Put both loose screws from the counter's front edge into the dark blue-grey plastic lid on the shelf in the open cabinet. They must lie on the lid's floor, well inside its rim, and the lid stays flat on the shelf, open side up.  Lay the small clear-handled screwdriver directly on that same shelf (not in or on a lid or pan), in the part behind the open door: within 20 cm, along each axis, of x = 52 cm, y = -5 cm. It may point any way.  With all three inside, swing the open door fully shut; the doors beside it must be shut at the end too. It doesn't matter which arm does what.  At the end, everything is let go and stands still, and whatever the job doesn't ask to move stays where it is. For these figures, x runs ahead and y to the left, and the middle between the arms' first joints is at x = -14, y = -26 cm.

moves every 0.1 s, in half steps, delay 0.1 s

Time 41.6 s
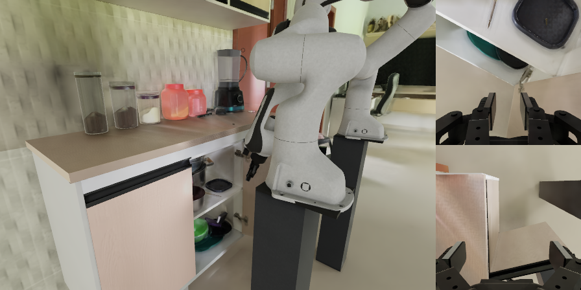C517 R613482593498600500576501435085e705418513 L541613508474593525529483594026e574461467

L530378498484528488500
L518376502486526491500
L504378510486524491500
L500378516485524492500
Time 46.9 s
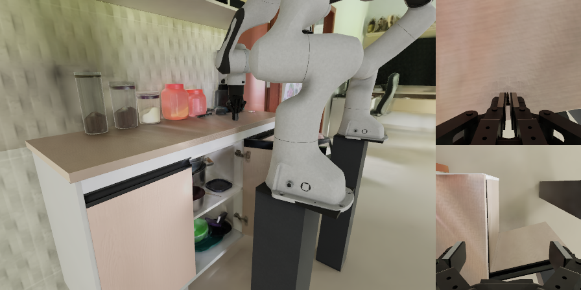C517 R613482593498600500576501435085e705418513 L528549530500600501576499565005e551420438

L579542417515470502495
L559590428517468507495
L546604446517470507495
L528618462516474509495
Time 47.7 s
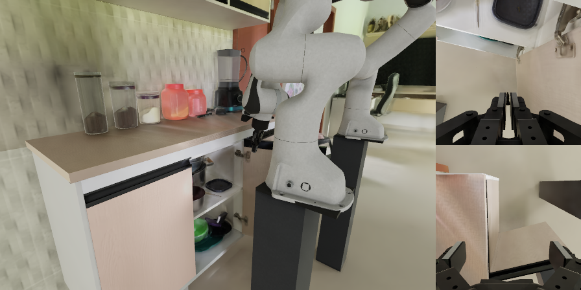C517 R613482593498600500576501435085e705418513 L544590507484597520543489589005e565436454

L480630499515474514495
L464626511516472515495
L458620522519472515495
L442612531520472517495
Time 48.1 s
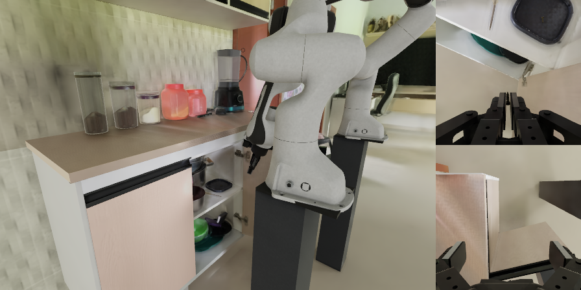C517 R613482593498600500576501435085e705418513 L537616508470592526526481595005e574465469

L430606538522472518495
L422584556523478520495
L420568563524482521495
L425536564523488520495
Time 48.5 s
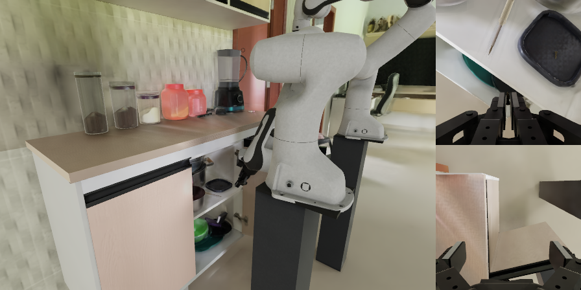C517 R613482593498600500576501435085e705418513 L521634518452581534512468594005e580494471

L438518560520494520495
L456502547515500514495e520564477
L464502538509502510495
L479502516504500504495
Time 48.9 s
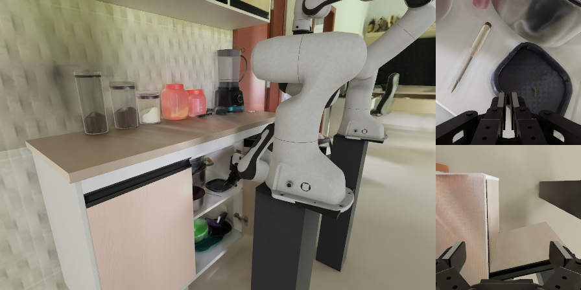C517 R613482593498600500576501435085e705418513 L511635528444571543516459590005e584509468

L491504502
L502504496
L499502496
L499502496
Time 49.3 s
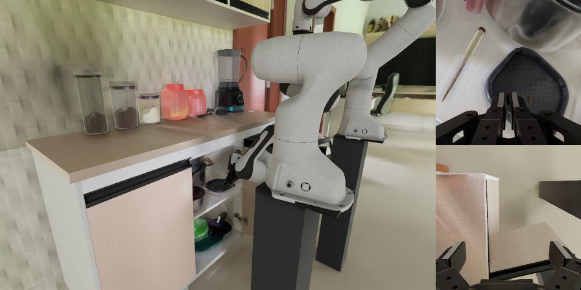C517 R613482593498600500576501435085e705418513 L510636529443570543516458589005e584512467

L499502496
L499502496
hold
hold
hold
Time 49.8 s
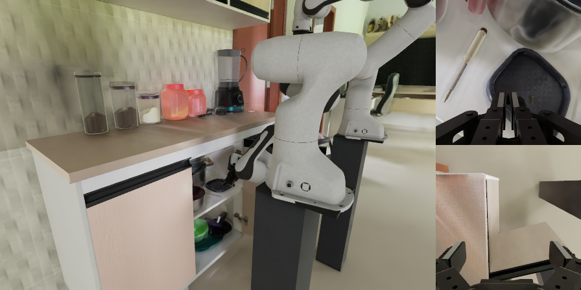C517 R613482593498600500576501435085e705418513 L509636529443570542515458590005e583513467

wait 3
L483500523504504504495
L466498543505510509495
L460514554500518506495
L467528550493522501495
L481528536490518498495
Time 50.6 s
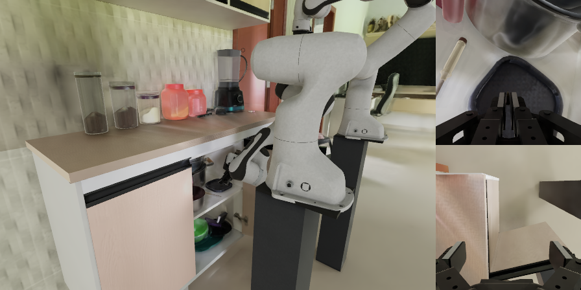C517 R613482593498600500576501435085e705418513 L503638538446569548527460587005e578517468

L490528519489514497495
L508526506490510495495
L504520504493508495495
L497512503497504497514
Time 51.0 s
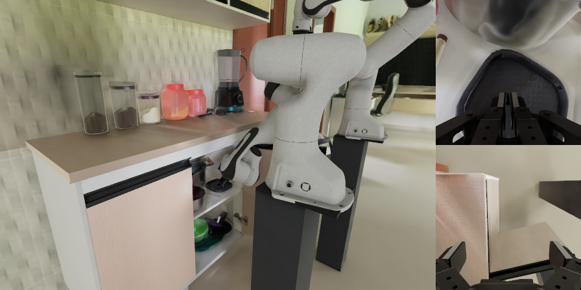C517 R613482593498600500576501435085e705418513 L502643541451573548533465587005e570517470

L500508500499502499513
L506504500500500500511
L504502499
hold
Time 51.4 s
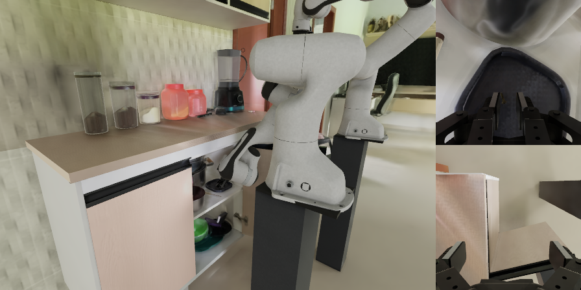C517 R613482593498600500576501435085e705418513 L502643541452573548534464587017e568518470

hold
hold
hold
hold
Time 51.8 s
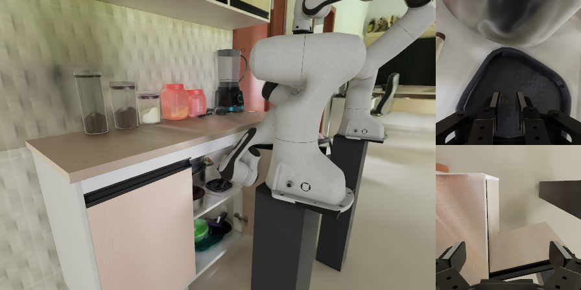C517 R613482593498600500576501435085e705418513 L502644541452573548534465587017e569518470

hold
hold
hold
L502484496507494502500
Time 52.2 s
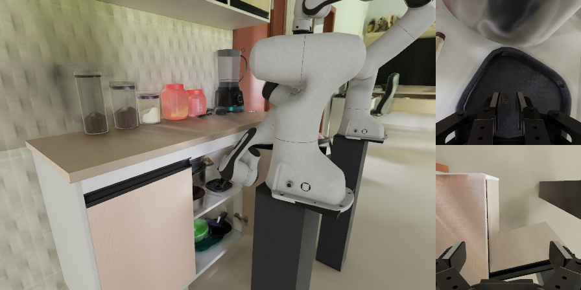C517 R613482593498600500576501435085e705418513 L502644541452573548534465587017e571518470

L500466492512486505500
L525458459515474502500
L548462433514464495500
L572478409500470484500
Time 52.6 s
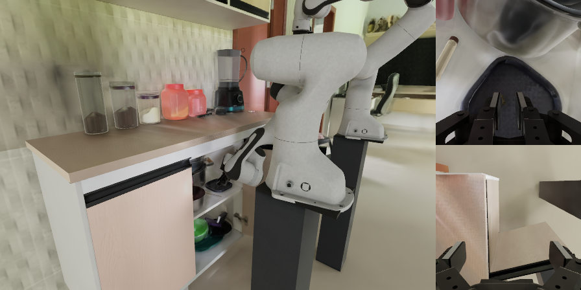C517 R613482593498600500576501435085e705418513 L506637534444568546517455588017e578513469

L581490407487478477500
L583476416482486468483
L584460426482494468483
L589436437481500466486
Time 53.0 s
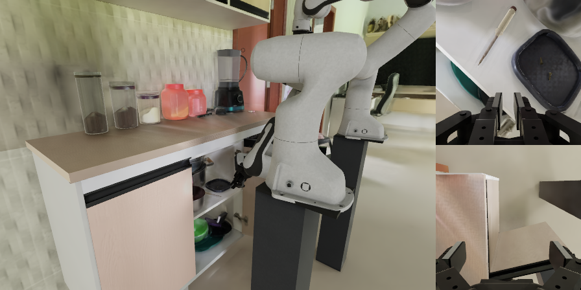C517 R613482593498600500576501435085e705418513 L525633516454583532499464593005e581492470

L587422447482502468495
L582406462484504466500
L577400472485506468500
L568396483483508469500
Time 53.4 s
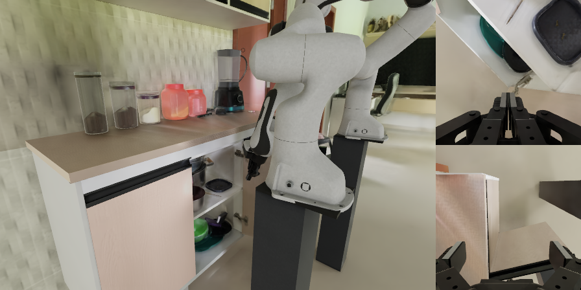C517 R613482593498600500576501435085e705418513 L542614508476595522493476597001e571461468

L567392488485508471499
L566388502483508472499
L558388508483506475499
L552392523483506478499
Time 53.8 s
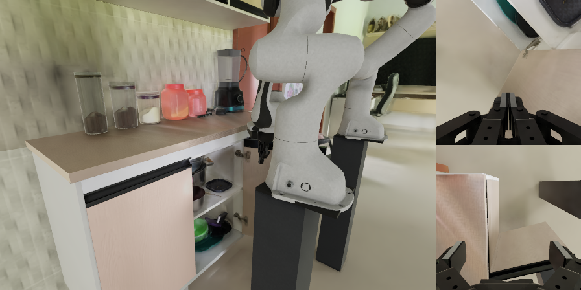C517 R613482593498600500576501435085e705418513 L555591507497599510494490599001e563435455

L552398529483506481499
L556410542480504486499
L556416554477504489499
L565438570475504496499
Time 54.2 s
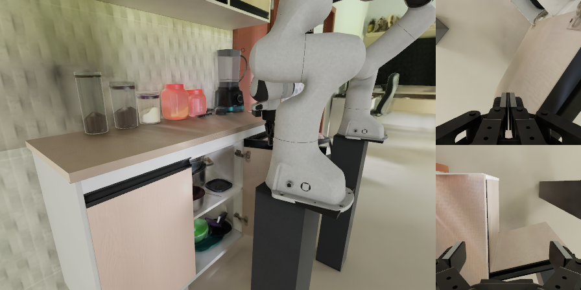C517 R613482593498600500576501435085e705418513 L567572515508600495496505600001e564425444

L572456581474502501499
L577494584475502508499
L578516578475504511499
L564542563475504514499
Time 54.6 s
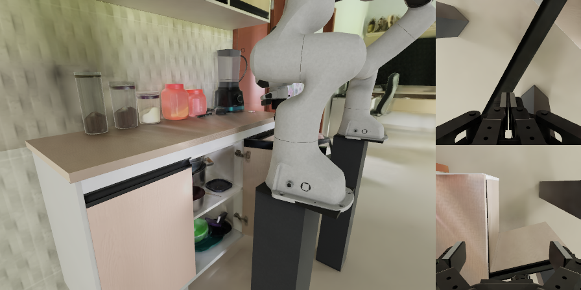C517 R613482593498600500576501435085e705418513 L582569530504597477497523597001e571434451

L558548553474502515499
L545560527476502516499
L538568509478504514499
L522558491484502509499
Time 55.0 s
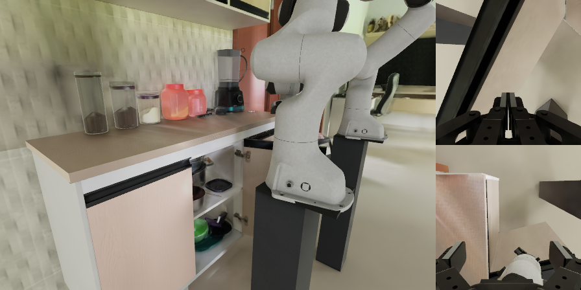C517 R613482593498600500576501435085e705418513 L592582535491591460494540591001e579453463

L513546488487500506499
L505516493
L507500502
L507492505
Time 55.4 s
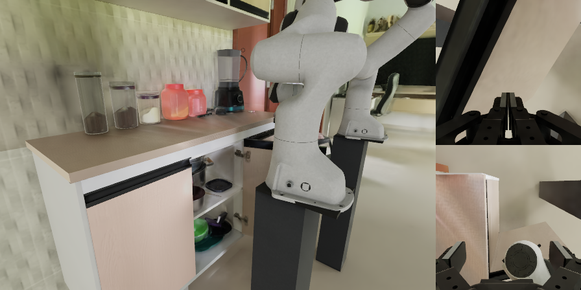C517 R613482593498600500576501435085e705418513 L593588533488588454492545589001e582462466

L504496502
hold
L504498502
L503498503
hold
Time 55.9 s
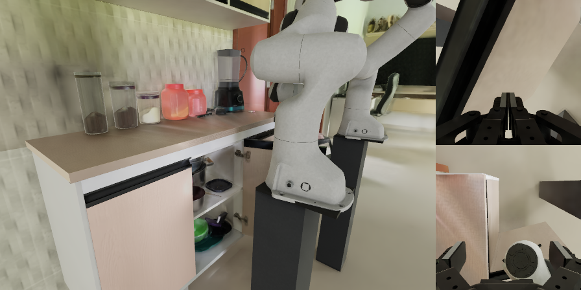C517 R613482593498600500576501435085e705418513 L594588533488588454493545589001e582461466

hold
hold
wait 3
L497500487503502500499
L496500474504504502499
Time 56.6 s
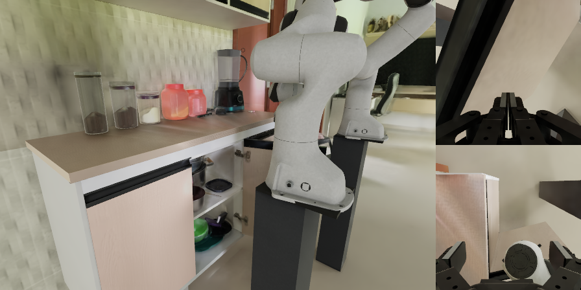C517 R613482593498600500576501435085e705418513 L594588533489588455494545589001e582460465

L490500453501504504499
L485498444498504507499
L474500435498506507499
L469500429498506507499
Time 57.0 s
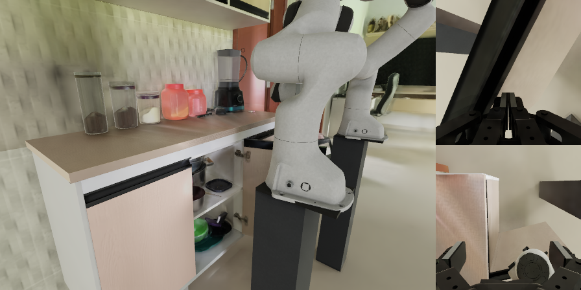C517 R613482593498600500576501435085e705418513 L591588523484588456496544590001e583453461

L454498412495508510499
L450498413498508510499
L440498420502508509499
L431498422504508507499
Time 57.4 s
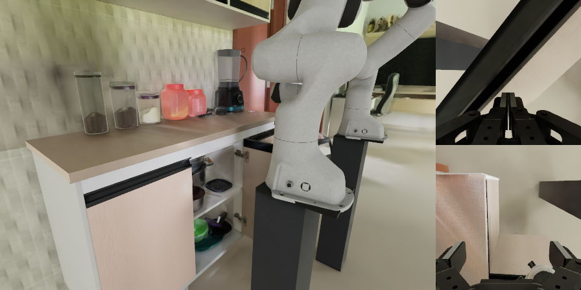C517 R613482593498600500576501435085e705418513 L581588505476586455497546589001e584444455

L421498429505510509499e504458462
L417498434508510509499e505464463
L414500445514510509499
L408500453516512509499
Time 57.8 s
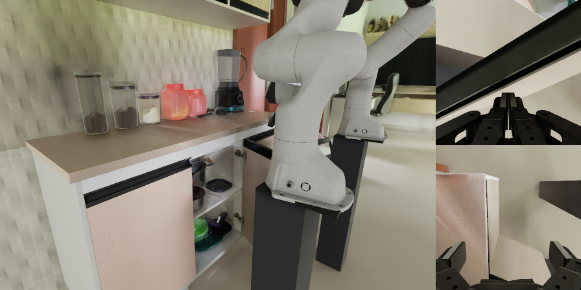C517 R613482593498600500576501435085e705418513 L564588492468586461501541591001e584436448

L400498466518512511499
L400498471521512511499
L405498483523512511499
L407498489525512510499
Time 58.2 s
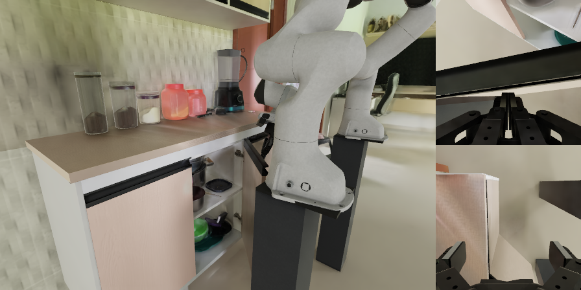C517 R613482593498600500576501435085e705418513 L544588486459588478507528596001e584433445

L415498501525512510499
L419500505525512510499e551536503
L430500509525510510499e555546507
L438500512522510510499
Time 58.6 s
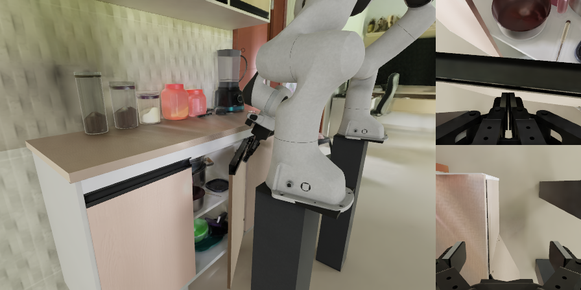C517 R613482593498600500576501435085e705418513 L527587486452588497514511598001e590438445

L448500514518510508499
L448498517519508507499
L455498516517508507499
L461500513517506507499
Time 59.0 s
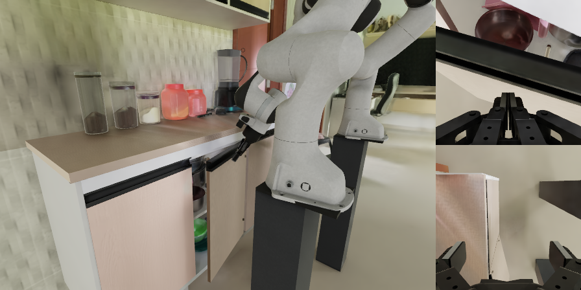C517 R613482593498600500576501435085e705418513 L517587489448585512520499598001e596447449

L466498516514504506499
L468500515512506505499
L471500515512504505499
L474500515511504503499
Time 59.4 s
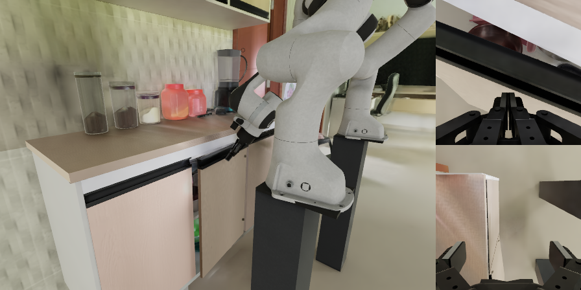C517 R613482593498600500576501435085e705418513 L511587492446581522524490597001e598456453

L479500513508504503499e493522517
L484500512508502503499e489514515
L488500508
L493500507503502503499
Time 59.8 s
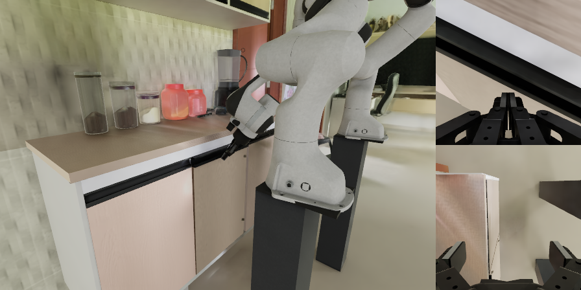C517 R613482593498600500576501435085e705418513 L507587494444579527526486596001e597460456

L494500508
L491500505
L493498507
L493498507
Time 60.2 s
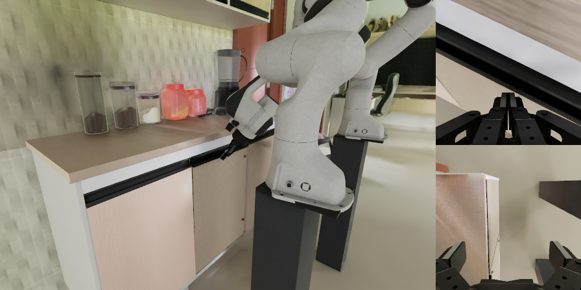C517 R613482593498600500576501435085e705418513 L506587495444578527526486595001e597460456

L512490489496500496499
L533482474492498488499
L549466456487496482540
L549458453483498481540
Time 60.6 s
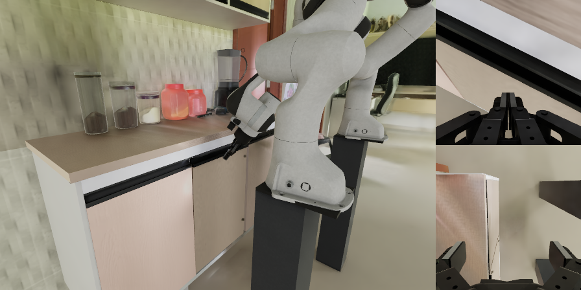C517 R613482593498600500576501435085e705418513 L512584490450583523524488596004e593451453

L539462463484498485540
L529466472488498487540
L518474481489500491540
L514480485492500491540
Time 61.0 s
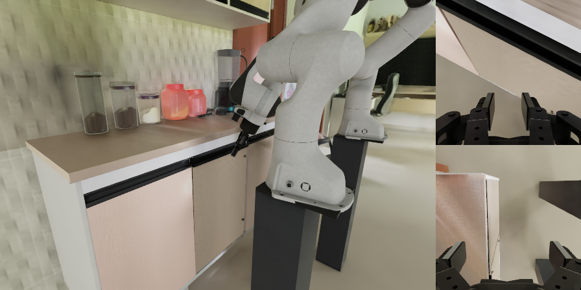C517 R613482593498600500576501435085e705418513 L519577484459590514523495597037e585433444

L503488495496498496540
L500496497499500499539
L500500497499500501531
L500500500500500503523
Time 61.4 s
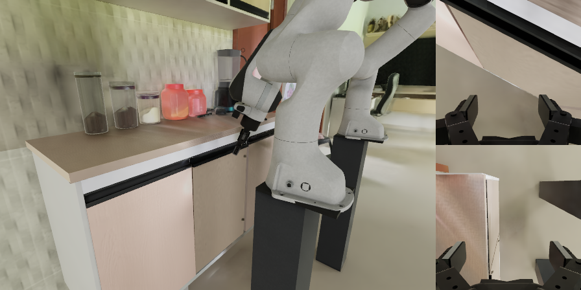C517 R613482593498600500576501435085e705418513 L520576483461591512523497597070e581428440

L497500500501500501515
L497500500500500500506
hold
hold
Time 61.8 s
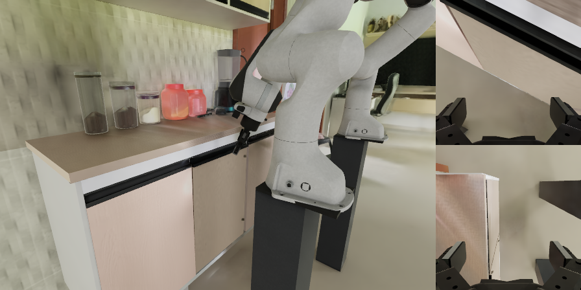C517 R613482593498600500576501435085e705418513 L520576483461591512523497597085e582429440

hold
hold
hold
hold
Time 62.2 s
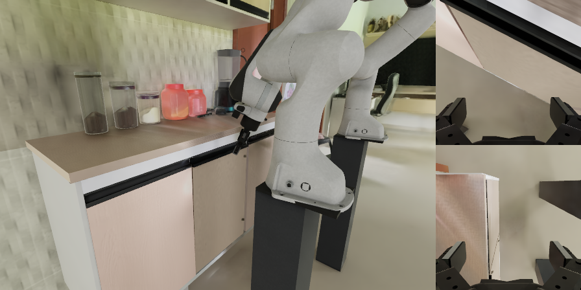C517 R613482593498600500576501435085e705418513 L520576483461591512523497597085e582428440

hold
hold
hold
hold
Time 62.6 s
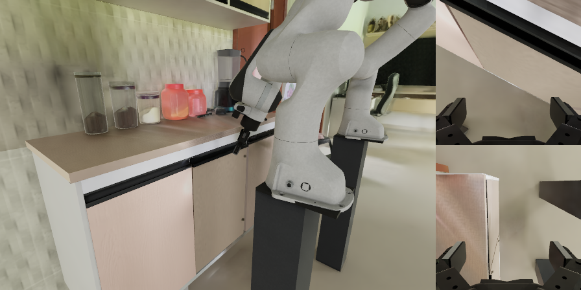C517 R613482593498600500576501435085e705418513 L520576483461591512523497597085e582428440

hold
hold
hold
hold
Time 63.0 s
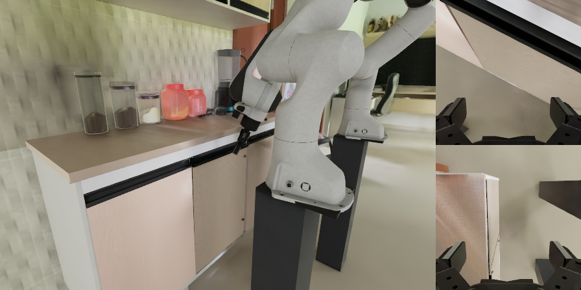C517 R613482593498600500576501435085e705418513 L520576483461591512523497597085e582428440

done
